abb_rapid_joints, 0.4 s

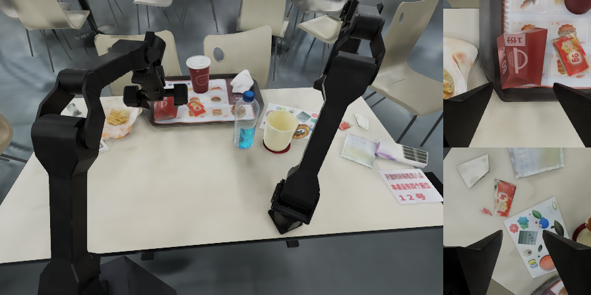R joints -48 125 116 -84 7 108, 261 -546 113, -12 -5 -99, -41 91 1, 55. L joints -31 132 118 -55 -4 -12, 461 -34 74, 33 -12 -94, -32 -95 0, 85. Camera -126 -2 547, 58 -24 -78, -38 -92 0
T_ROB_R: MoveAbsJ [-47.5,124.6,116.0,-84.2,6.9,108.5], vmax, fine, tool0;
T_ROB_R: g_MoveTo 55.3;
T_ROB_L: MoveAbsJ [-30.9,132.2,117.5,-55.2,-4.1,-11.5], vmax, fine, tool0;
T_ROB_L: g_MoveTo 85.1;

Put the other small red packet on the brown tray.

T_ROB_R: MoveAbsJ [-52.5,132.7,125.6,-86.4,9.0,111.7], vmax, fine, tool0;
T_ROB_R: g_MoveTo 55.9;
T_ROB_L: g_MoveTo 85.4;
